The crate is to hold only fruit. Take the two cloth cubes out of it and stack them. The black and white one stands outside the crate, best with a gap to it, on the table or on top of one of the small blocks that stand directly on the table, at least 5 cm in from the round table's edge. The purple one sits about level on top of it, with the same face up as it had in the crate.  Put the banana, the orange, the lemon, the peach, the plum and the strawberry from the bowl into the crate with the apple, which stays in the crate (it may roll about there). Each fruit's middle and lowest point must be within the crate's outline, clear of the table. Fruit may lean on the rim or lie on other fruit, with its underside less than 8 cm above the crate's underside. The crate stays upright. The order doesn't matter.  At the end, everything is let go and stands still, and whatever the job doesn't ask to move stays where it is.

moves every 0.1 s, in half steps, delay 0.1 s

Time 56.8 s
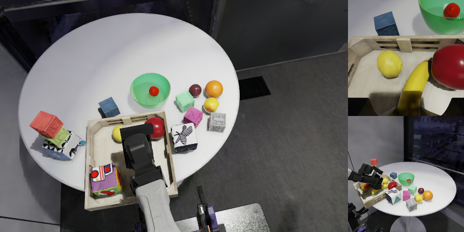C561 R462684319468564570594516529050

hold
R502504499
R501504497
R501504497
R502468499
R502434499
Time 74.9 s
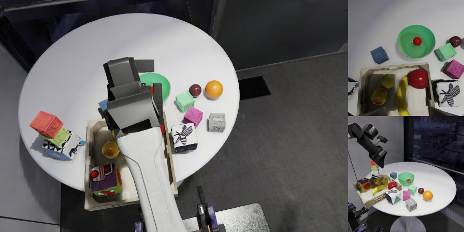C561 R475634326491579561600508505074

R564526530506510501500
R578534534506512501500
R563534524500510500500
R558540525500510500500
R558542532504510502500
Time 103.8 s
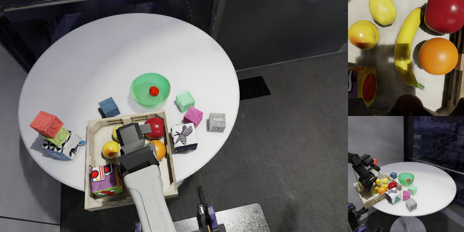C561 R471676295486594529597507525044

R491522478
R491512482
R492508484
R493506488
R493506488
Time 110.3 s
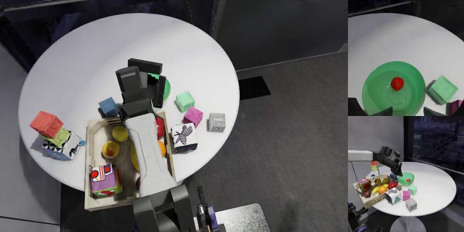C561 R478660363520556581597500476052

R515514519
R515512519
R515514519
R515514519
R513514513
R509510506
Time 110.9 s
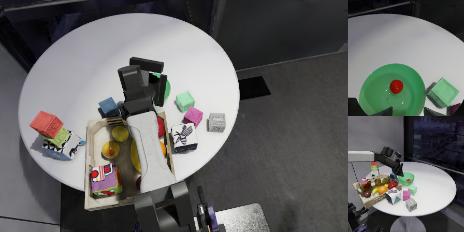C561 R479662365521556580597499475052

R502502503
R498496501
hold
hold
hold
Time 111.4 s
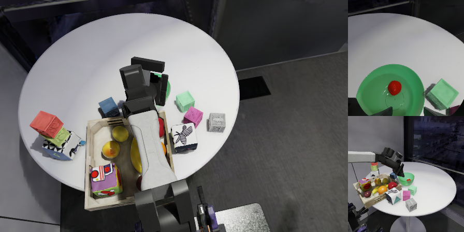C561 R480662366521556580597499475052

hold
R497500521503500501500
R495500544504500500500
R487506562504500500500
R486514568503502498500
R487526570503502498500
R486534568505502497500
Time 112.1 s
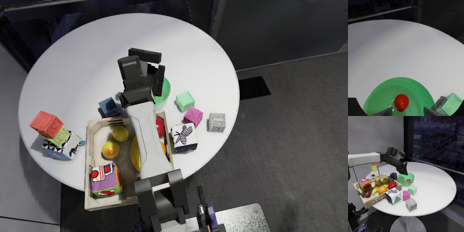C561 R476662379521552583597500476052

R493552545501502497500
R496564524
R499548506
R502546499493500500500
R503556493488500500500
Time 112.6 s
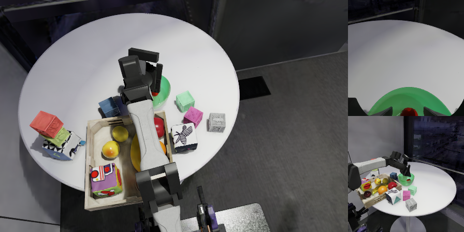C561 R475670386521550584597501475052

R503562493488500500500
R503568493487500501500
R503568493487500501500
R503562493487500501500
R503556493489500502500
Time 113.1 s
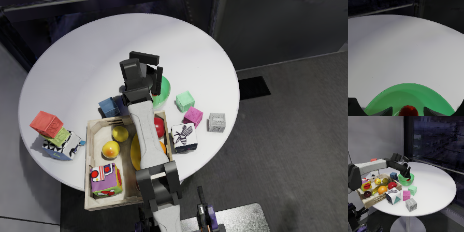C561 R475676385522553582597499475052

R501542494492500503500
R500536493492500503500
R500538493492500503500
R501542494490500504500
R501544494490500504500
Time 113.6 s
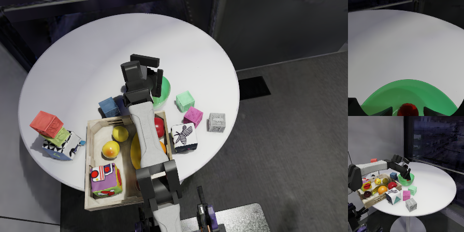C561 R475678385522554581597498475052

R501540494492500503500
R500526496495502503500
R500516496496502505500
R500514496
R500514496
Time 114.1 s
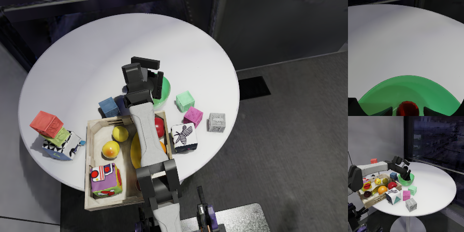C561 R475682385522556580597498475052

R501512497
R501512497
R501512497
R501510497
R501508497
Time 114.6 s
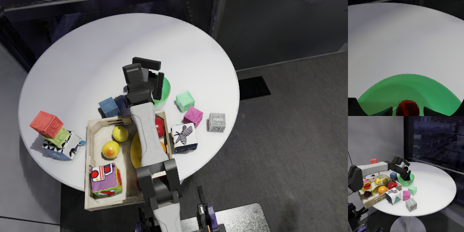C561 R475683385521557580597500475052

R501506497
R501506497
R501506497
R501504497
hold
R499494503
R499494503
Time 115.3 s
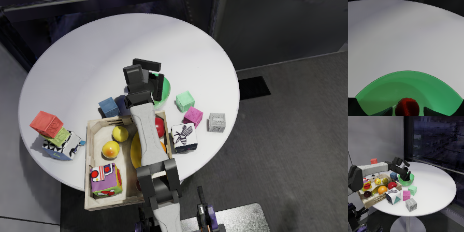C561 R475684384521558579597499475052

R499492503
R499492503502500499494
R499492503502500499494
R499492503503500501488
R499492503503500501488
R499492503503500501488
R499492503503500501488
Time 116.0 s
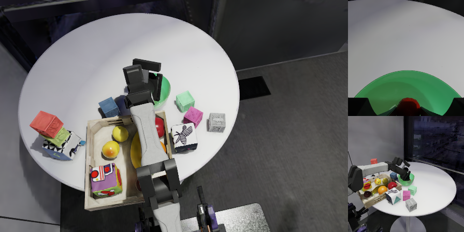C561 R475684384521558579597499475038

R499494503502500499494
R500494500502500499494
R501470502506500498494
R500448500508500497504
R502426496510500496500
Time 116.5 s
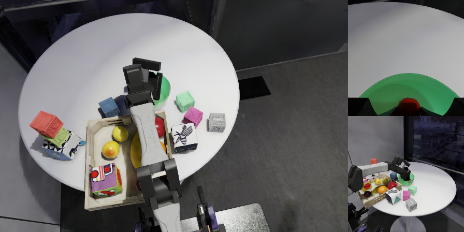C561 R475683385521557580597500475037

R502398496516500495500
R493370488513490494500
R483350477510482494500
R464340461504468495500
R464364473509472499500
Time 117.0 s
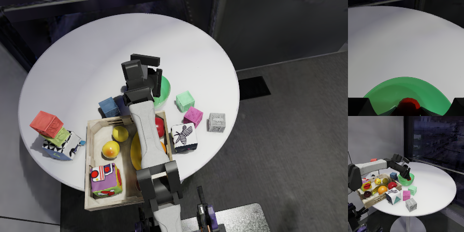C561 R476674382519558579598495480037

R447362465507464500500
R430372445502456499500
R411376426496448498500
R405382425498448501500
R407388428501450502500
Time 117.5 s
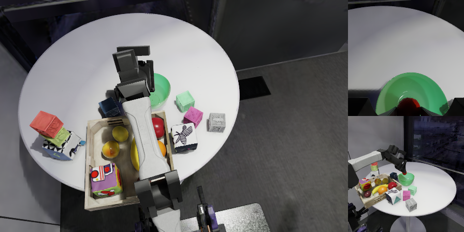C561 R466659373501563578600494503037

R421398434504456502500
R427412433503458501500
R428422427500458500500
R429438422497460499500
R427462418494460499500
